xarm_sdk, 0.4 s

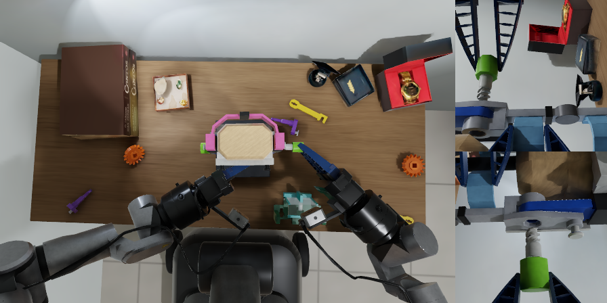R 341 -129 199, 70 71 0, 0 0 100, 20. L 321 -34 156, 52 -85 0, 0 0 -100, 22. Camera 292 5 858, 6 4 -100, 1 -100 -4
right.set_servo_cartesian([341.4, -128.8, 199.3, 90.1, 0.0, 135.3])
right.set_gripper_position(172)
left.set_servo_cartesian([320.8, -33.7, 156.1, -90.2, 0.1, -148.6])
left.set_gripper_position(185)

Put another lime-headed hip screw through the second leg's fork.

right.set_servo_cartesian([341.8, -119.3, 200.2, 90.0, 0.0, 135.6])
right.set_gripper_position(65)
left.set_gripper_position(60)
